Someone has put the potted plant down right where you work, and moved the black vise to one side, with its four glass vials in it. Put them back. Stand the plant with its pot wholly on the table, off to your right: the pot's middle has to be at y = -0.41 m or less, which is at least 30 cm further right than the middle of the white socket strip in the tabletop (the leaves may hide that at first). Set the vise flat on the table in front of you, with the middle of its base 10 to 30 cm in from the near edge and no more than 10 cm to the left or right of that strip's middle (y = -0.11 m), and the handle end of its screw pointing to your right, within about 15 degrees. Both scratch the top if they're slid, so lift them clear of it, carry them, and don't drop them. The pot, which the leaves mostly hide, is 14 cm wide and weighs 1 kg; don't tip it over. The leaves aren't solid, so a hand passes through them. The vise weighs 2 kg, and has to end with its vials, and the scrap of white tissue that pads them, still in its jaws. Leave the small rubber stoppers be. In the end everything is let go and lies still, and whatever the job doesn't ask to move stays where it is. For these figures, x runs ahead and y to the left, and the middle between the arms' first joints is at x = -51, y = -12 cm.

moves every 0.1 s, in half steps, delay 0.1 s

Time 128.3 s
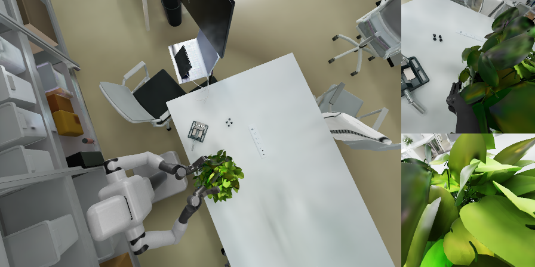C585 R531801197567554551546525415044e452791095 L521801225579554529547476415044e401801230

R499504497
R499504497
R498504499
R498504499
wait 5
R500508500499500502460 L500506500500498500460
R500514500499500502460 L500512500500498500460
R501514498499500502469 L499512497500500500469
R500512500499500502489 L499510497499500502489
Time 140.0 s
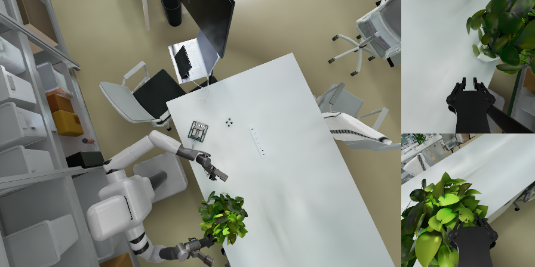C585 R525779096584555497481524405024e410788068 L530799193536576446437476426023e434739261

R484474431e462466470 L481512573515524507500
R483476428 L480514575515522507500
R482476430 L479514569516524505500
R484478434e468472480 L478514566516526505500
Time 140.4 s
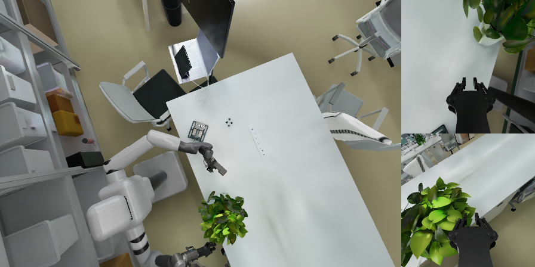C585 R521774085584555497481524405024e404784065 L525801207522582447426479436023e434733261

R486480439e466464475 L476514565516526505500
R487482445 L478516566517524503500
R490482452 L478516566517524503500
R492486460e481476486 L476516565517524503500
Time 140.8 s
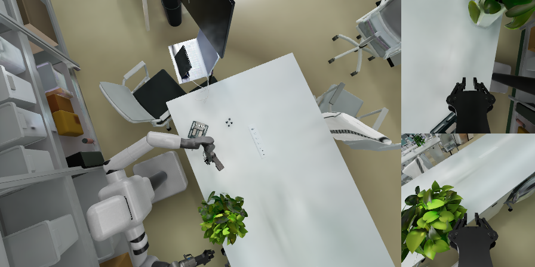C585 R518771076584555497480524405024e399779062 L520803220510587452415482450023e435730259

R493488465e477470484 L476516565515526502500
R495494474 L475516564515526502500
R501494484 L475518564516524501500
R500496488e491480488 L473518566518526502500
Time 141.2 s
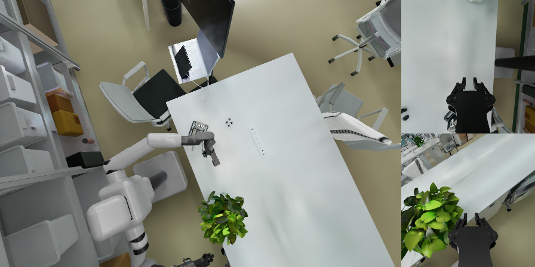C585 R517770072584555496480524405024e395776060 L515805233501591459407486465023e436729257

R500496488e488474485 L473518570518526502500
R500496488 L472520579523528500500
R502494489 L472520576521528501500
R501494494 L471518567518528502500
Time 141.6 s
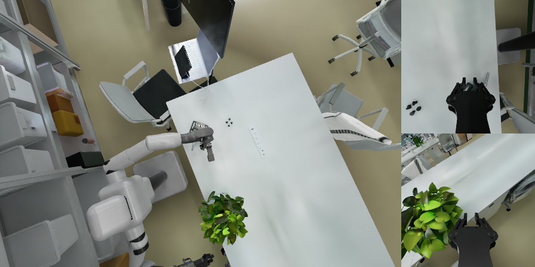C585 R517770072584555496479524405024e394773059 L510808247497595470402491483023e436724255

R500498496e490478489 L469520565515526502500
Re488476488 L471520567514526499500
L469520565514528499500
L469520565514526497500
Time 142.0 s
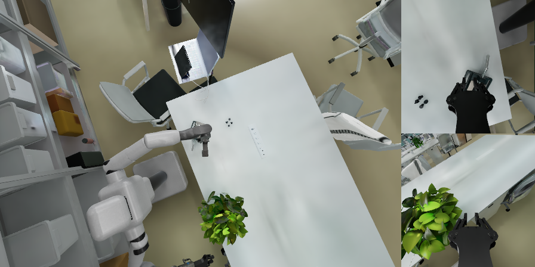C585 R517769071584554495479524405024e393771058 L505810260494598481400494502023e434722258

L472520565513526494500
L480514540508516498500e479506534
Re494482491 L483512532507514500500e479512534
Re494482491 L487514525505516496500
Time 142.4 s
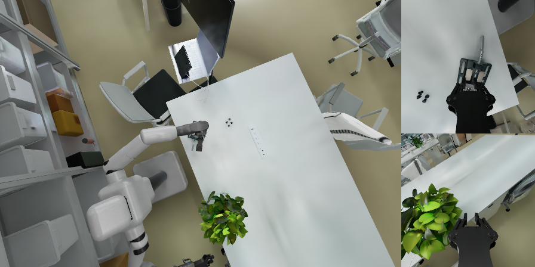C585 R517769071584554495479524405024e393771058 L501812272494599490402496517023e430721264

L484514530505516496500
L488508519504510498500
L492508516504508498500e483514524
L494508517506510499500e482518526
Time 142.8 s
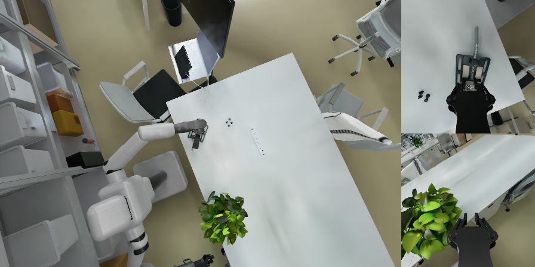C585 R517769071584554495479524405024e392769057 L498813277496600493403498526023e427721268

L495510509502508497500
L496508507502508497500
L494506510503506499500
L494506513504506498500
